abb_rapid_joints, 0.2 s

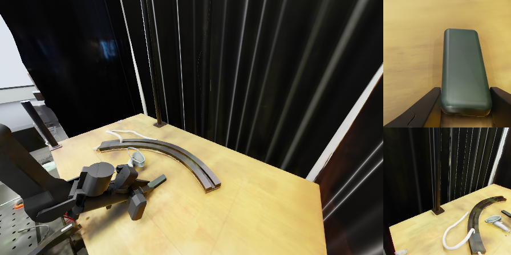R joints -22 129 42 55 -13 -8, 440 -137 7, 85 -10 -51, -12 -99 0, 29. Camera 325 -460 421, 66 57 -49, 65 -76 -2
MoveAbsJ [-22.2,129.4,42.0,55.5,-13.1,-8.3], vmax, fine, tool0;
g_MoveTo 28.6;

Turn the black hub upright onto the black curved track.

g_MoveTo 23.5;
